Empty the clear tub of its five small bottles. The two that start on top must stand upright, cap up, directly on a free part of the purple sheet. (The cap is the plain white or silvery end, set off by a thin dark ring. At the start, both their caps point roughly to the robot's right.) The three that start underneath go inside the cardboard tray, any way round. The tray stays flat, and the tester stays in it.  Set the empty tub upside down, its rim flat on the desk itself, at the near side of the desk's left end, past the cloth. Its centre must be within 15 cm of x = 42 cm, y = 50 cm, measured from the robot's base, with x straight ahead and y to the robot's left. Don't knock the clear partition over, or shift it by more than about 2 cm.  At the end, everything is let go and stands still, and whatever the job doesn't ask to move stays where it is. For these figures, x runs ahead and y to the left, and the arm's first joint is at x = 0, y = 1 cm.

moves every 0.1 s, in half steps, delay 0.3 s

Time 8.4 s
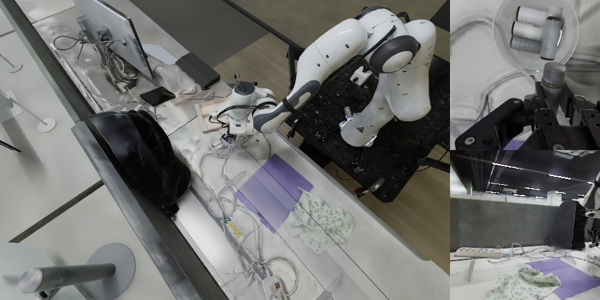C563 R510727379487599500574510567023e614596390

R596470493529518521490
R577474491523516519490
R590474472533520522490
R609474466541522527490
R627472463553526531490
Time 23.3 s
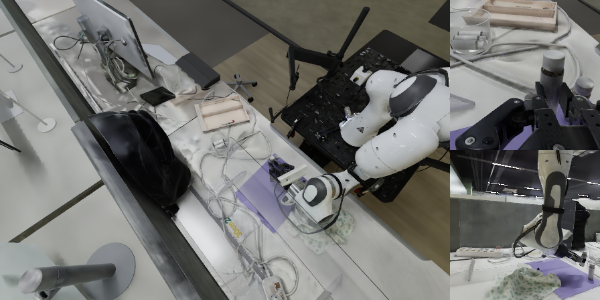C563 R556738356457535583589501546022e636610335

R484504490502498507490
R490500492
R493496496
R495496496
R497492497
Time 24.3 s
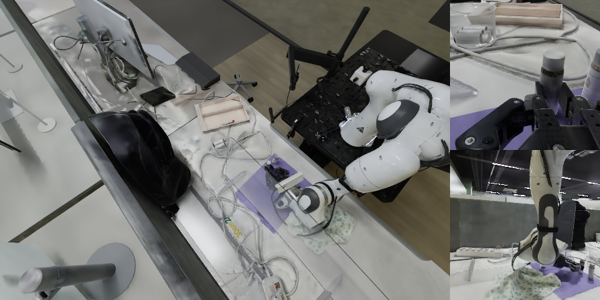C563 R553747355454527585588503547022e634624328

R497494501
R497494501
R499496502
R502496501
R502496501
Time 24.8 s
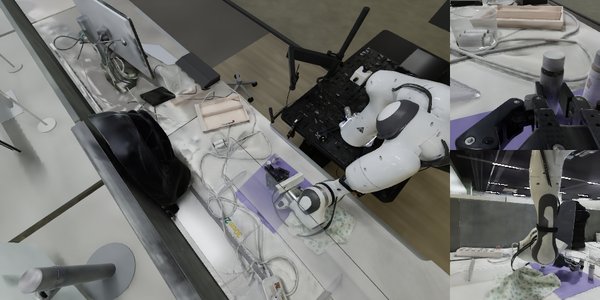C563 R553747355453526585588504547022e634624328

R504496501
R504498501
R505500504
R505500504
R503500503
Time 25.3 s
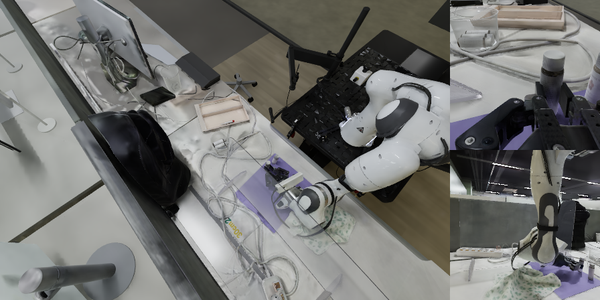C563 R552746354454527584588505547022e634623329

hold
hold
hold
hold
hold
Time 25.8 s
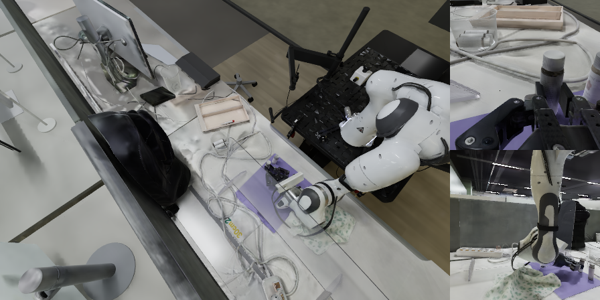C563 R553746355454527584588504547022e634623329

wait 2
R500508500
R500516500
R500516500500500500522
R500516500500500500522
R498516499500500500522
R497514501500500500514
R497514501
R497514501
R496514499
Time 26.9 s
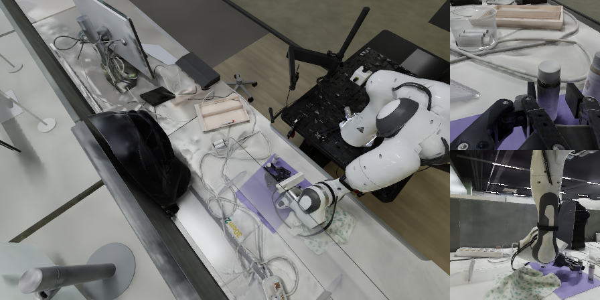C563 R553746355454527584588504547042e634623329

R495510496
R494508494
R494506494
R496504494
hold
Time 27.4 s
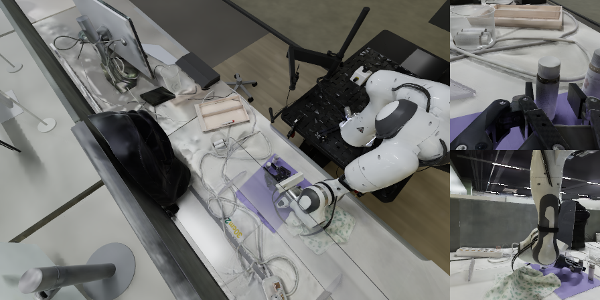C563 R554748356454526585588503547044e633624329

hold
hold
R501494503502500494500
R501486503503498491500
R501454503503498491500
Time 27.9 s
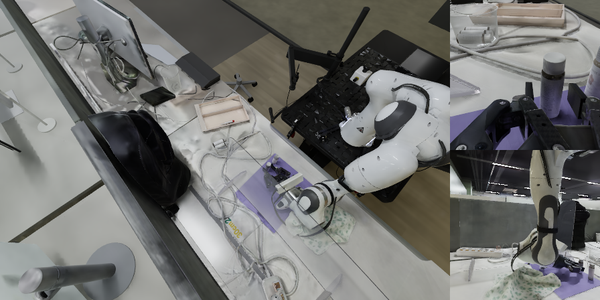C563 R553748355453527584588504547044e633624329

R501422503503498491500
R503376503501500492500
R508338507500500494500
R515328512494502500500
R524334517487504508500
R528374529472510526500
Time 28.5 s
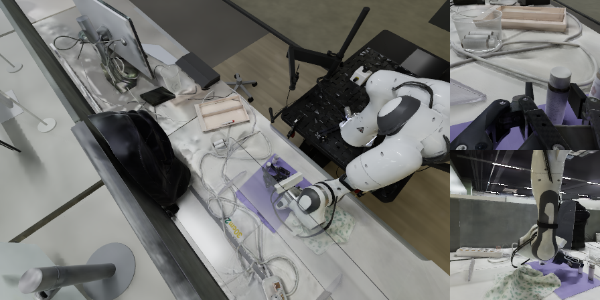C563 R551742353454528584588503547044e634619331

R529412538462516544500
R519448555448524565500
R507476566438528576500
R489488576431532584481
R478490583426536587481
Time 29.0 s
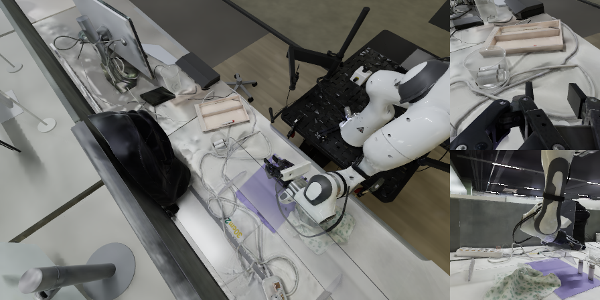C563 R550719355455534583589524538044e639601341

R468490582424540586485
R464490581423542583495
R461490577423546583500
R461490576425546584500
R461492571426548585500
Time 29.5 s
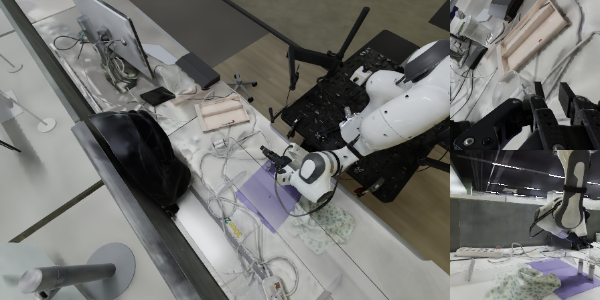C563 R543718368452543577564577497025e639595348

R460496569428548585500
R453502562431550584500
R444508559431550584500
R431520553431552584500
R417528545433554585500
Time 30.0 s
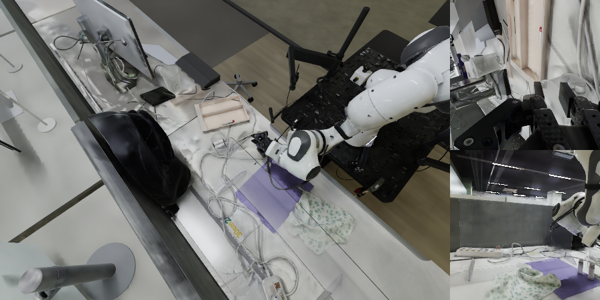C563 R532718381449549570506584446025e635593354

R406534540435554584500
R400538533439554580500
R406540523449546569500
R414540515457538557500
R434536503470524538500
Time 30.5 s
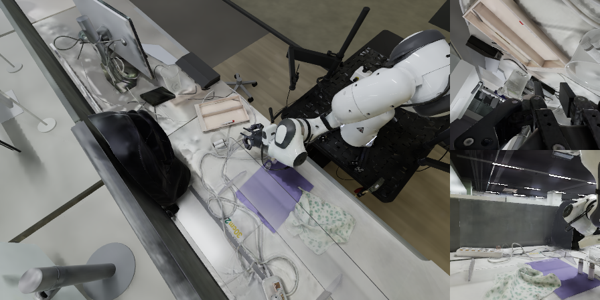C563 R520720391447551567445539426025e628597354

R451532494481516523500
R470522490490508511500
R483516488494504504500
R491510490e497514490
R496508492e498508493
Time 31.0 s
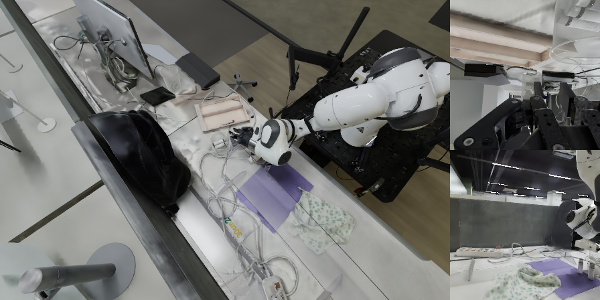C563 R507726395445550567424502435025e620607351

R499504496
hold
hold
hold
R499502502
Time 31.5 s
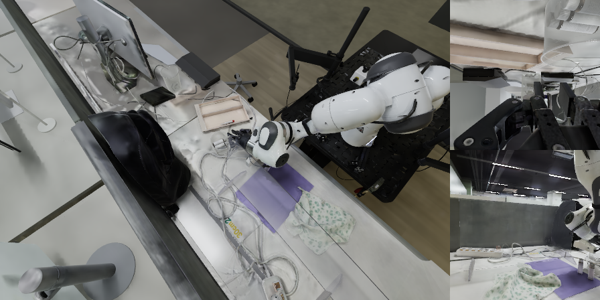C563 R506728393444550566423499436025e619609350

R497504503
R492516512
R489528520
R486546523
R485558526
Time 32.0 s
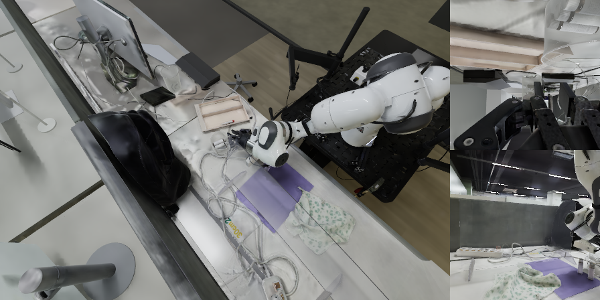C563 R505728394445551566423498437025e618610350

R485560518
R488558511
R490542503
R492528497
R493516496
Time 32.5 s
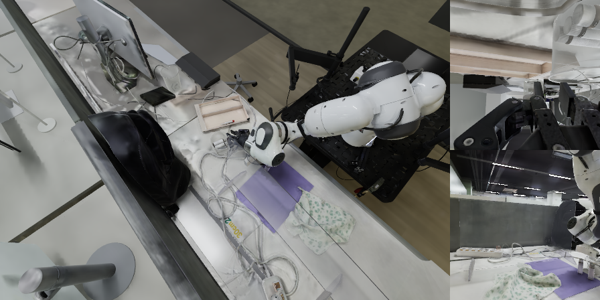C563 R504736398445551567423500437025e615616349

R495508496e498510495
R497504497e499508496
hold
R500500500500500500475
R500500500502500501475
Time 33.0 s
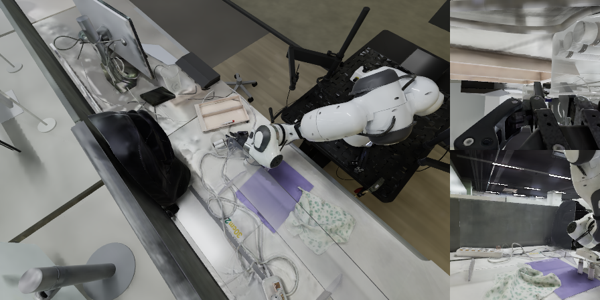C563 R503740398445550567423500436025e613621348

R501500498502500501478
R500500500502500501488
R503502499500500500494
R503502499500500500494
R503502499500500500494
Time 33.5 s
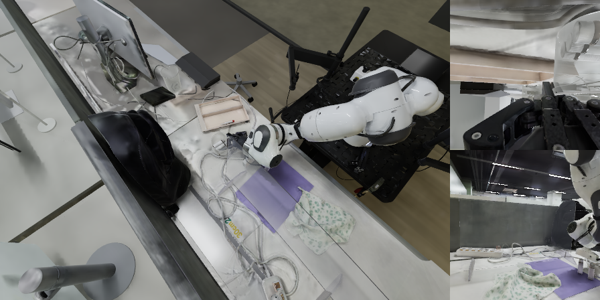C563 R503740398445550566423500436006e613621347

R504502501
R504502501
R504502501
R504502501
R504502501
R504502501
R502494501
R502486501
R504460501
R504436501
R505420510
R509410518
R516424539498504495494
R524442559496506492494
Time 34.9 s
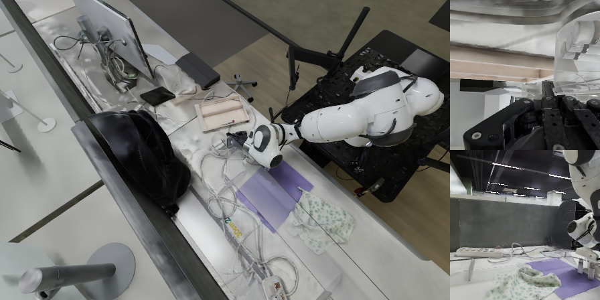C563 R503738398444549567423499436006e614620347

R535456577484522484494
R541464590474540478494
R547464592452568473494
R550458587436588470494
R552454577422602475494
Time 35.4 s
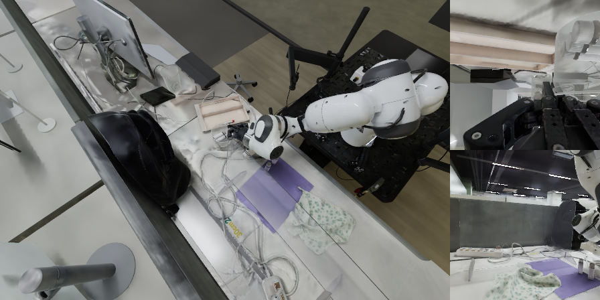C563 R505730406450552569419499442006e615613352

R547450565412610485494
R543456553410614499494
R538466543409614511494
R530482519413612525494
R522490499416608535494
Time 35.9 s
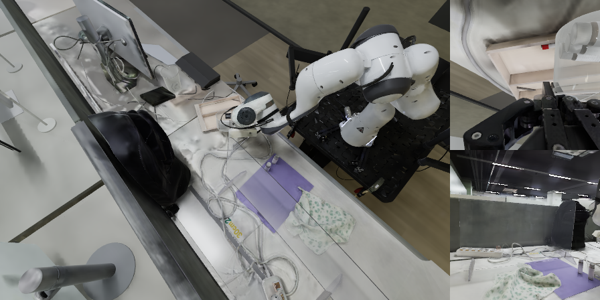C563 R515729424498583555400497502006e610604375

R512500477424592544494
R506506464432578551494
R509512463447552549494e541462559
R512512466457530545494e534472556
R513506475471512536494
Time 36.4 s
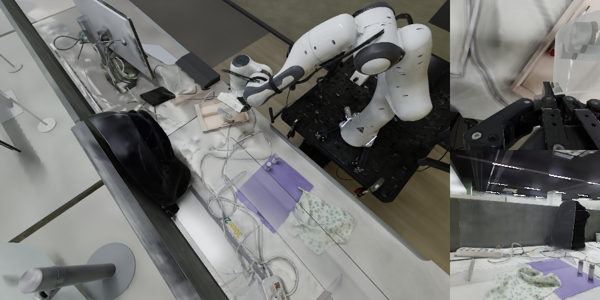C563 R518732430500600503427498568006e610599397

R509500480477502530494
R504496482479496529494
R501496479478494528494
R482498477476494532494
R464500475476494534494
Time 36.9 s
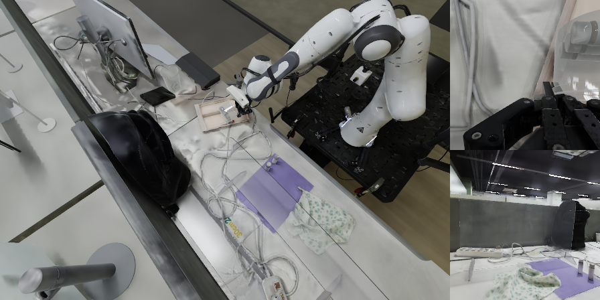C563 R518739427474595482443500582006e612599407

R443502476478494535494
R424502474477494536494
R411500476476494538494
R406498478476496538494
R420492485476496540494
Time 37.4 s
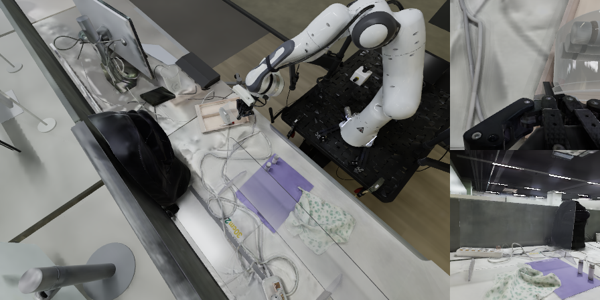C563 R517742424459586469443502582006e614601419

R437486491474496540494
R456480498473496541494
R470476502472496543494
R475476504472498543494
R478476503472498543494
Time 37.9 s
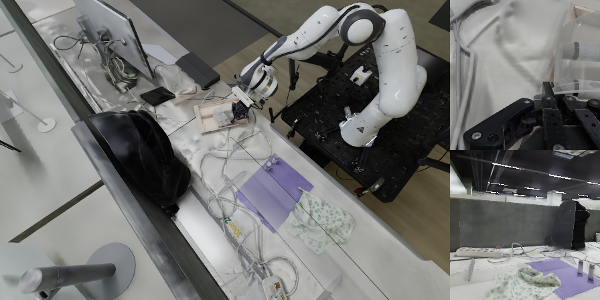C563 R508744421444572459442502581006e613610431

R478476503475498542494
R478476503476500540494e520540553
R478476501479500535494e515538541
R478478501483500532494
R478478501488500523494
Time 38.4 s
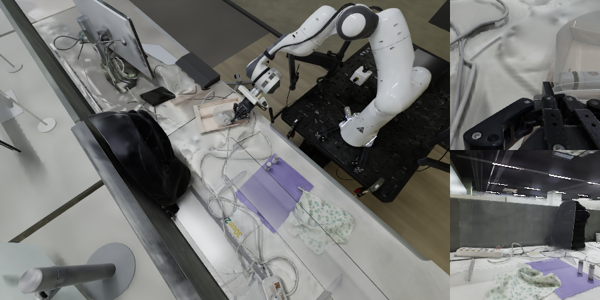C563 R508745421432552448441502581006e617616443

R478478501492500518494
R478476501495500513494
R478476501496500511494
R478476501497500509494
R478476501497500509494
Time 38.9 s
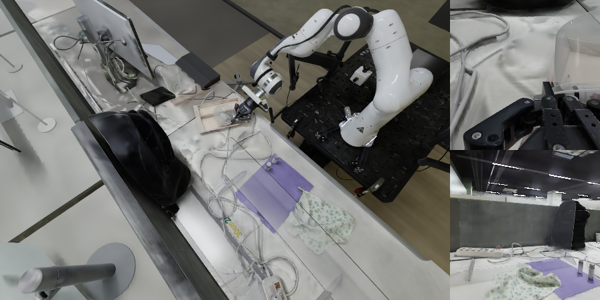C563 R508745422426539445441502581006e619621449

R480478502499500510494
R486480504499500508494
R492486504
R499492504
R502496501
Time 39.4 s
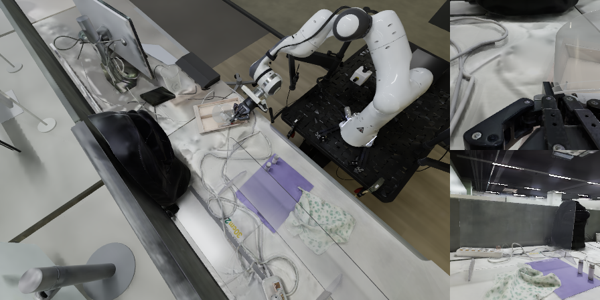C563 R506743421425536444441502581006e619622449

R504500499
R504500499
R505500498
R505500498
R503500497
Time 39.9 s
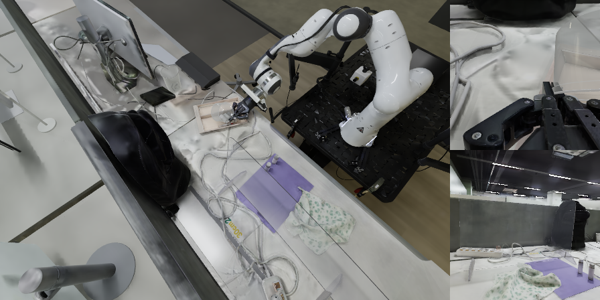C563 R505742422424535444441500581006e619622449

R503500497
R505500498
R505500498
R505500498
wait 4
R500496500
R500492500
R500476500
R501458503
R505428498506496496494
R511404493510494491494
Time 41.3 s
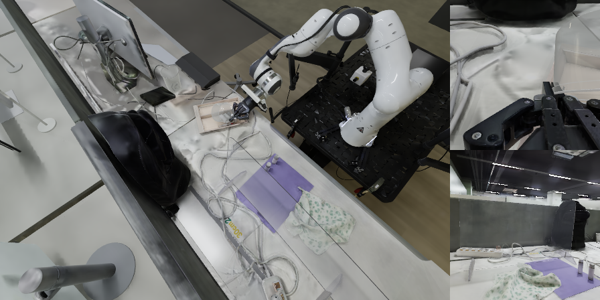C563 R505742422424534444441501581006e620621449

R531386464521486482494
R551378439531478471494
R584386396545470461494
R606396365556464454494
R626420342563462452494
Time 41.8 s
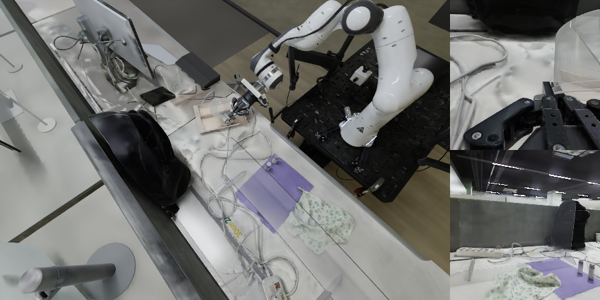C563 R505729420426536443438498579006e623612444

R637440334567462451494
R641462337567464453494e578392303
R640476345567466458494
R637482355566468461494
R632484361562470466494
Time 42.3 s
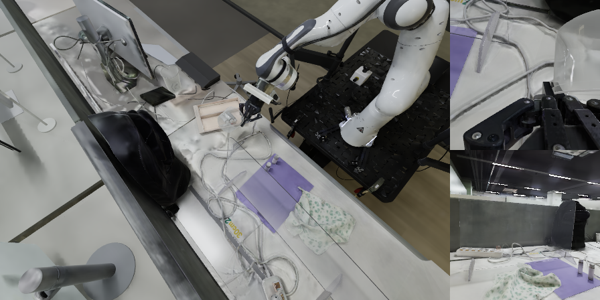C563 R522714391454568443419495558006e631587419

R628482366553476474494
R626482372544482481494
R627482370531488490494
R628480366519492494494
R628480362508494496494
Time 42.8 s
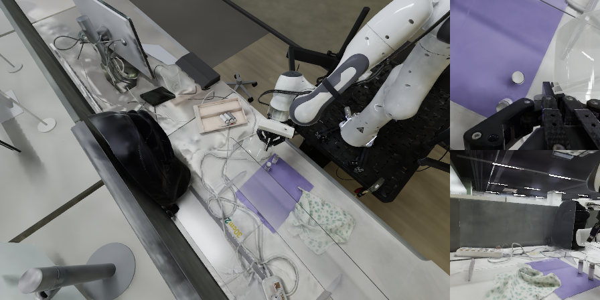C563 R549714359487593464406501535006e643577394

R627478358497494497494
R627476353485490495494
R626476349477486492494
R625474344472480490494
R625474340468478489494
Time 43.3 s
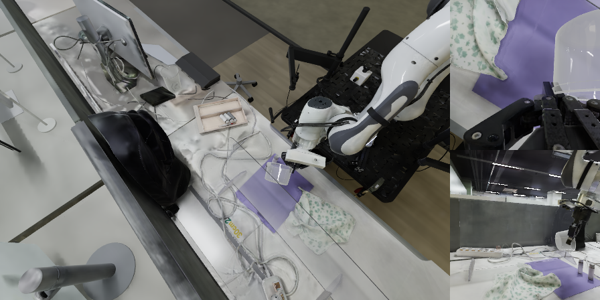C563 R575714332498595470404507529006e655574383

R624476335464476488494
R625476334463476485494
R625478327461474484494
R623478320459474484494
R623480314458476481494
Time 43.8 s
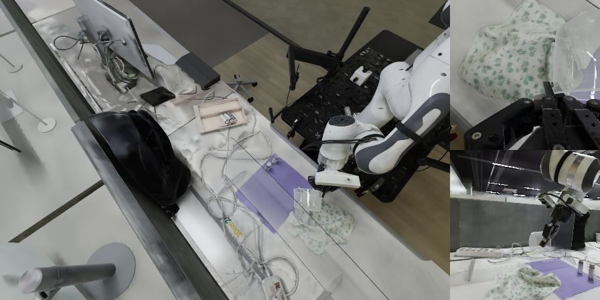C563 R602714305510589455403519516006e662574379

R626482311458476479494
R631484315457476479494e401534451
R636486318457478479494e397544442
R650490329459478477494
R659492339459478477494
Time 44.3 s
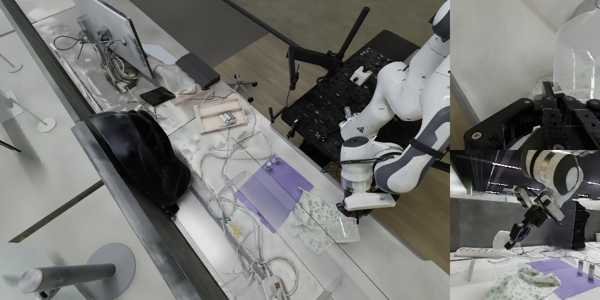C563 R632712276530573439406532493006e656576374

R663500347459478477494
R666508350459478477494
R668530350461480478494
R670550349462480476494
R655574357462480476494
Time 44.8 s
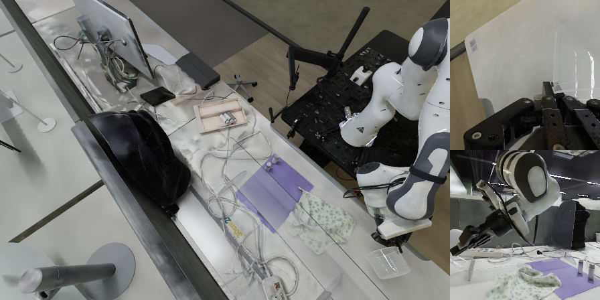C563 R664711252548553430413539470006e642585362

R639596366462482476494e441686351
R599610390464484477494e452690369
R567620411467484478495
R533618435472486484495
R510612453475488487495
